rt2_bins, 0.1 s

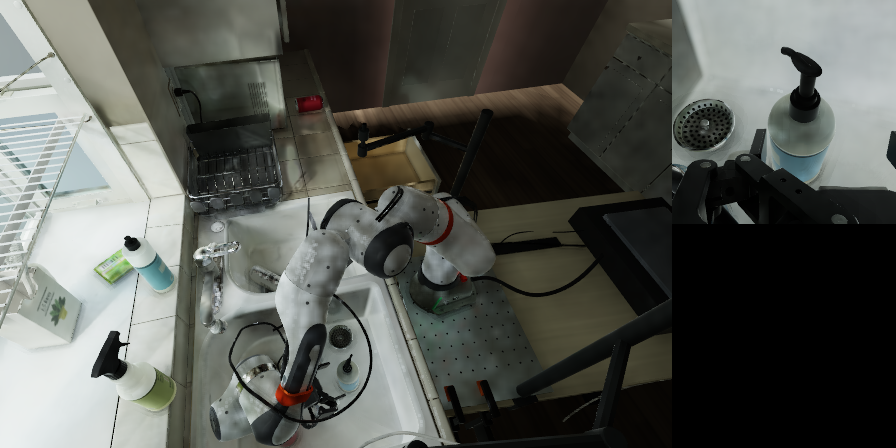R 364 252 -96, -79 -28 -55, -34 94 0, 88. Camera 398 486 900, -9 -61 -78, -99 15 0

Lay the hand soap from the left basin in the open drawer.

0 121 125 117 128 128 130 0
